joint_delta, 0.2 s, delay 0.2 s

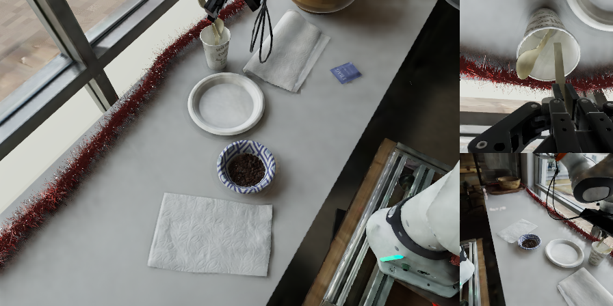R joints -21 19 1 -111 17 149 -37, 663 -218 189, 36 4 -93, -8 100 1, 10. Camera 247 339 750, 25 -37 -89, -84 -54 -1

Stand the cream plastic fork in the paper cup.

R493561513504528565463490
